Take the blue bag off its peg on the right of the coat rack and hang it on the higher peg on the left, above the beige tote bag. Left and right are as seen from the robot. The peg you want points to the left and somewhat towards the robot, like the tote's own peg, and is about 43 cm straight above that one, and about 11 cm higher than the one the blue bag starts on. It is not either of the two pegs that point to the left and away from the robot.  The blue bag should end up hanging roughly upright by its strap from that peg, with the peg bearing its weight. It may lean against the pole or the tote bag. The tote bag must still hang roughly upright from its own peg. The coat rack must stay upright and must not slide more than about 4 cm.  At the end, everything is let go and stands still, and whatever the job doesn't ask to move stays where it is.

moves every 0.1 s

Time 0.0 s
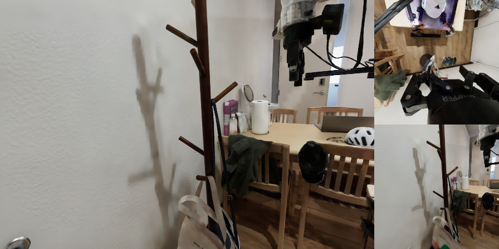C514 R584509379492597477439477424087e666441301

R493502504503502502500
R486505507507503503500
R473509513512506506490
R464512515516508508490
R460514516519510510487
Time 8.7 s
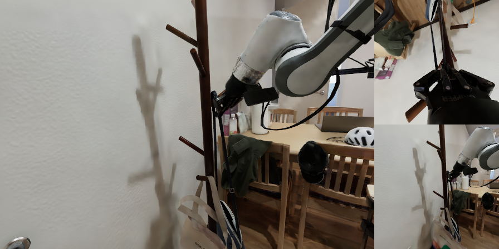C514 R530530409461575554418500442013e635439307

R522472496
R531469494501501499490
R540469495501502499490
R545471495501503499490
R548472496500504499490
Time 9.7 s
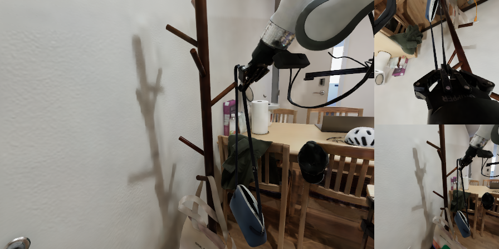C514 R553509410465576555414499448013e653441290

R529458473
R519459466498499500490
R507462456
R500464451496499500490
R495468451496500499490
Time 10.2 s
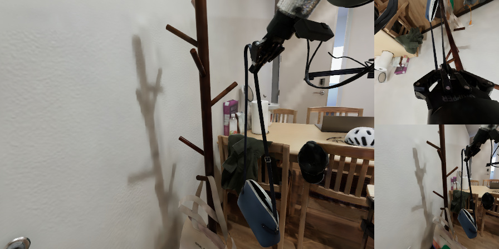C514 R559493397465577553415498447013e666447278

R492473452496501499490
R492479459497502499490
R489484460497500500490
R487486460496497501490
R486488460496496501490
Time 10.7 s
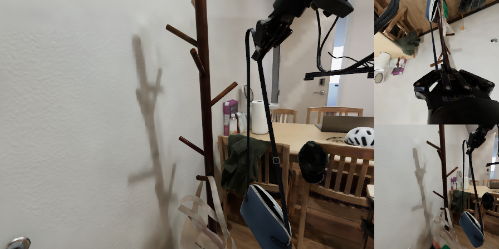C514 R555485381464579550417497444013e671451273

R483490458495493502490
R482492457495490502490
R482493458495488503490
R476496462495485503490
R472497466496482503490
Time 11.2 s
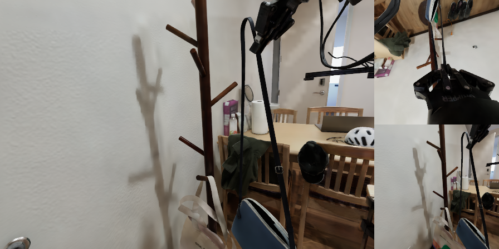C514 R547483364454580539427491433013e678453276

R475499477497485503490
R468500485497483504490
R459502491498482506490
R461502496498484505490
R455504501499484506490
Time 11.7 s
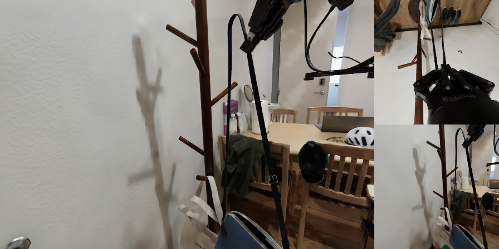C514 R538484355444578526443487419013e679450284

R450505504499483506490
R454503506499485506490
R451504513500486507490
R450504517500486507490
R453503519501488507490
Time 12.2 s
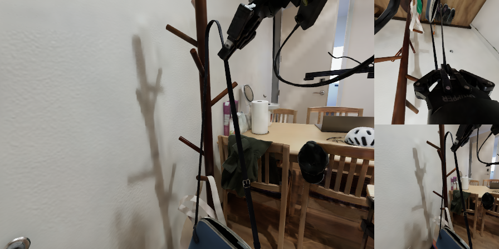C514 R524486356435574514462484409013e673444296

R459502523501491505490
R466501524501494504490
R471499523500495503490
R476498520500497503490
R479497517500498503490
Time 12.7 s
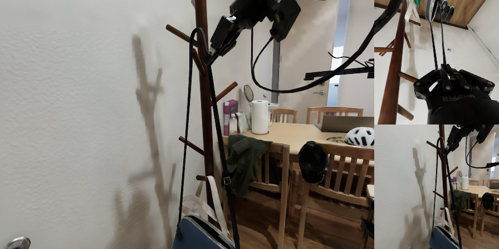C514 R515488363432573509470483406013e666440304

R481497514500499503490
R483498513500499503490
R484498513
R485498513
R485498514500499503490
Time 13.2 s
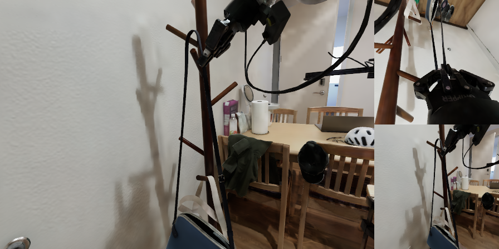C514 R513488366431572507472483406013e662439307

R486498511
R488498509
R489498507
R491497506
R492498505
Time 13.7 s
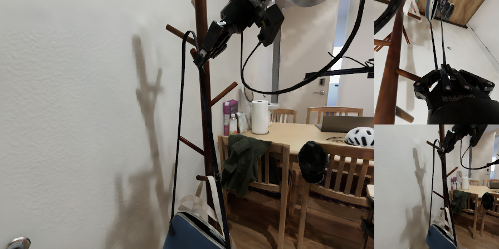C514 R510487368430571507473482405013e660439309

R495499503
R497500502
hold
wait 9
R505500506
R507501512501500500490
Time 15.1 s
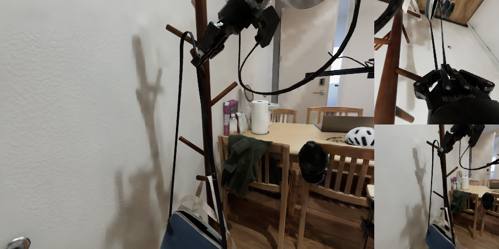C514 R509487369429570507473482405013e659439310

R511503521
R514505527502500500490
R515510530501500501490
R514515530
R512521528499499501490
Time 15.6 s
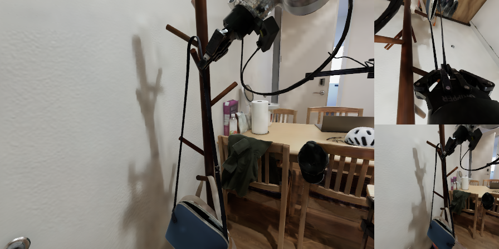C514 R514489381428569508473483405013e660439312

R509525526498499501490
R507528524498499502490
R505529523
R503522515
R502520512
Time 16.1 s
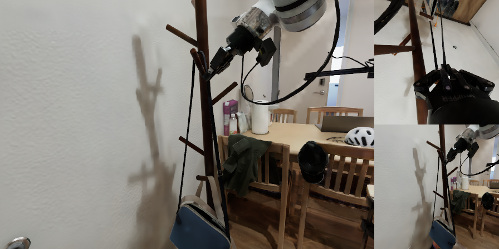C514 R518498390427568506474480406013e658439316

R502518510500500501490
R502517508
R503517508
R502516506
R501514505
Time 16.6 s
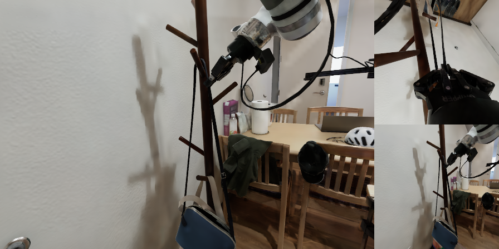C514 R519503394426567506474480406013e656438318

R501512503
R501511503
R501511503
R501511503
R501510502
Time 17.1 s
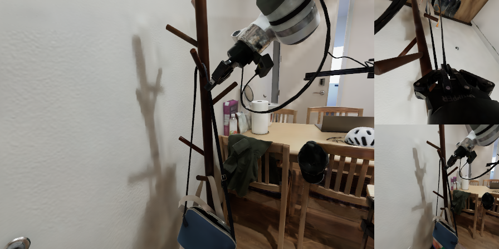C514 R519506396426567506474480406013e654438319

R501508500
R500506499
R500505498
R500505498
R500505498
R500505498
R500505498
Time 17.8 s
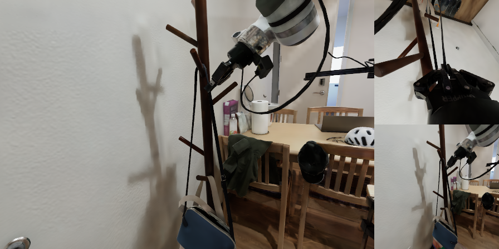C514 R519506396426567507474480406013e654438319

R500505498
R500504497
R500504497
R500504497
R500504497
R500504497
R500504497
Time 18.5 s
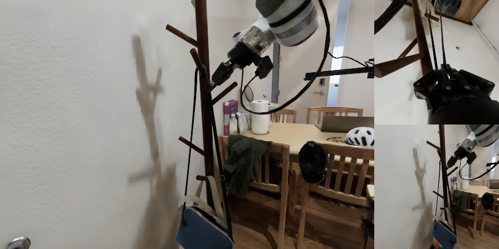C514 R519507396426567507474480406013e654438319

R500504497
R500503498
R500502498
hold
hold
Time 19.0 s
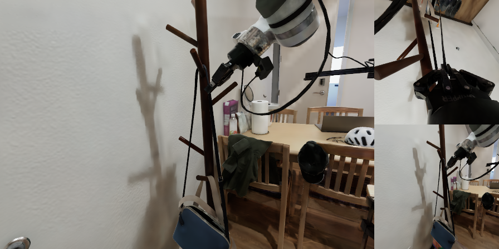C514 R519507396426567507474480406013e654438319

hold
R500501499500500500526
R500501499500500500526
R500501499500500500525
R501498502500500500517
